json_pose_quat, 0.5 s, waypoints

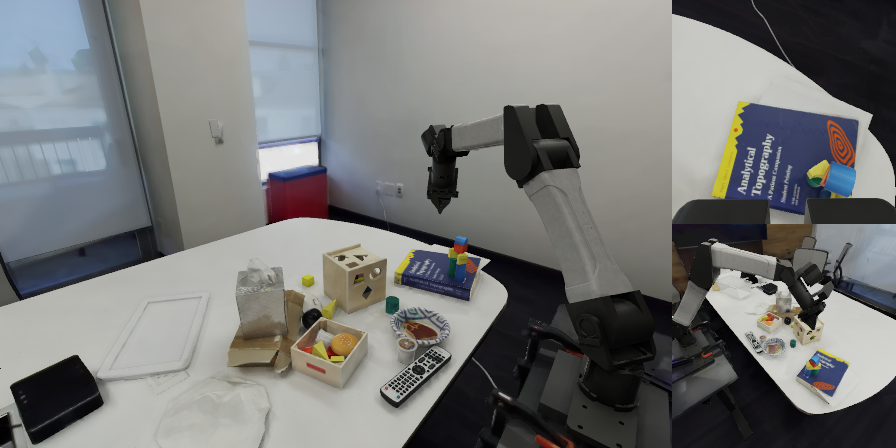R 430 -367 278, 25 -63 -74, -93 -37 0, 0. Camera 42 539 602, 61 -71 -36, -76 -65 -2
{"arm": {"position": [0.430, -0.367, 0.278], "rotation": [0.202, 0.771, -0.522, 0.302], "gripper": 0.000}}

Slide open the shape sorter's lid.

{"arm": {"position": [0.470, -0.295, 0.304], "rotation": [0.152, 0.839, -0.390, 0.348]}}
